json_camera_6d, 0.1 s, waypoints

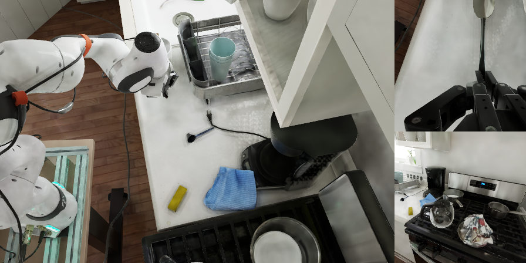R -120 -139 1248, 4 29 96, 80 -58 14, 10. Camera 1136, 0 -45 -89
{"arm": {"position": [-0.120, -0.139, 1.248], "rotation": [-0.597, -0.762, 0.251, 0.802, -0.581, 0.142], "gripper": 0.010}}

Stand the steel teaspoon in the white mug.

{"arm": {"position": [-0.124, -0.152, 1.232], "rotation": [-0.728, -0.630, 0.272, 0.684, -0.697, 0.214], "gripper": 0.000}}
